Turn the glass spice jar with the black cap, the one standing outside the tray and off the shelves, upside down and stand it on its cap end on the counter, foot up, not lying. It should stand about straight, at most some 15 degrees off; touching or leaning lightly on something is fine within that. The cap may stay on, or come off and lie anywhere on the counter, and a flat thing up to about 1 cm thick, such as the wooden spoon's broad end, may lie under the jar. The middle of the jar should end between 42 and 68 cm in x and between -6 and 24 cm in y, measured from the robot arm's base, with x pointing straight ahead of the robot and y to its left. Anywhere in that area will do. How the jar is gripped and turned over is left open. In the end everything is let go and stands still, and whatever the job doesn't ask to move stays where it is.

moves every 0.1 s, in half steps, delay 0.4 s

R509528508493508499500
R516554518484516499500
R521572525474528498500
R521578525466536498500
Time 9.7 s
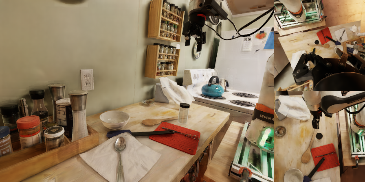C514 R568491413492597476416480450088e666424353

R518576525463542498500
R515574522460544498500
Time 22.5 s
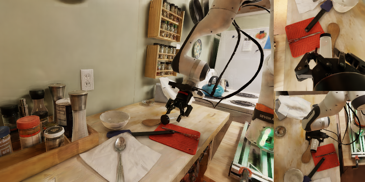C514 R551580412453581466443501582073e616425393

R500494497
R501494499
R501494499
R501494499
R503496497
R503498497
R504498496
R504500496
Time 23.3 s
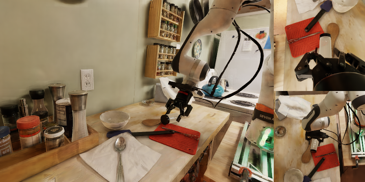C514 R551580412452581467443500582073e616425393

R504500496
R503500497
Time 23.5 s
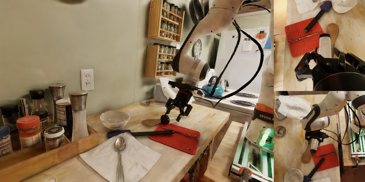C514 R551579412452581467443500582073e616424393

hold
hold
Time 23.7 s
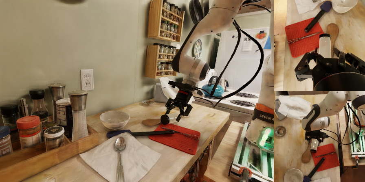C514 R551579412452581467443500582073e616424393

hold
hold
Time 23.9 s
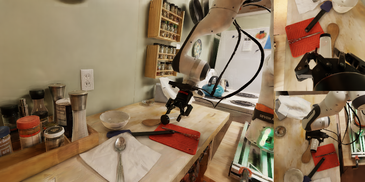C514 R551579412452581467443500582073e616424393

R499500499500500500460
R499500499500500500460
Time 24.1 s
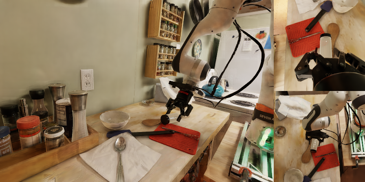C514 R551579412452581467443500582073e616424393

R499500499500500500460
R499500499500500500460
R499500499500500500460
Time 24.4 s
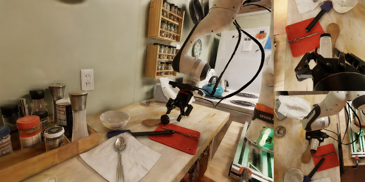C514 R551579412452581467443500582071e616424393

R499500499500500500460
R499500499500500500460
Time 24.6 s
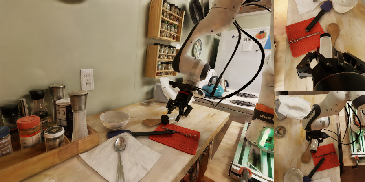C514 R551579412452581467443500582055e616424393

R500500500500500500460
hold
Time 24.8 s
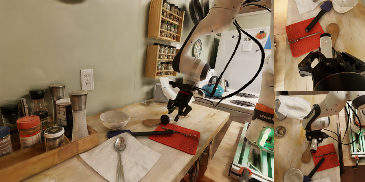C514 R551579412452581467443500582048e616424393

hold
hold
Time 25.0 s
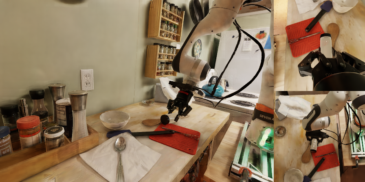C514 R551579412452581467443500582048e616424393

hold
R499478501503500497490
R497456506507498493490
R498444511515498481490
R501440517526496469490
R499440518531496464490
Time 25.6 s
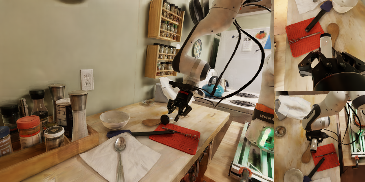C514 R551579412452581467443500582048e617424393

R498444520534498461490
R497450527536498462490
